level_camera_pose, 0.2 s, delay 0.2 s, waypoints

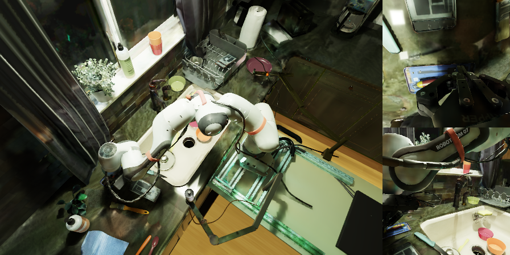R -412 1147 366, -21 98 -6, -53 -16 -83, 3. Camera 1182, 0 85 52, 100 0 0
R397787341479598494447484417003

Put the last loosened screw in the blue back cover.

R392790342476597494447482417000
